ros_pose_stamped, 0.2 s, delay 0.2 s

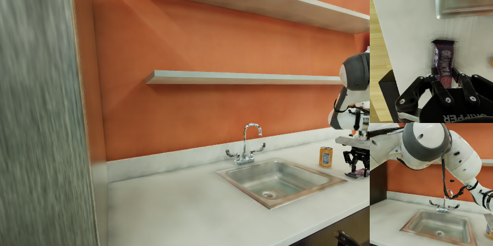R 404 -610 13, 0 0 -100, 100 -2 0, 41. Camera -54 463 398, 92 -36 -14, -37 -93 -3
pose: {position: {x: 0.4038, y: -0.6104, z: 0.0132}, orientation: {x: -0.716, y: -0.698, z: 0.001, w: 0.003}}
gripper: {position: 0.0407}

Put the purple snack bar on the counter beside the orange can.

pose: {position: {x: 0.4042, y: -0.6108, z: 0.0148}, orientation: {x: -0.711, y: -0.703, z: 0.000, w: 0.002}}
gripper: {position: 0.0000}
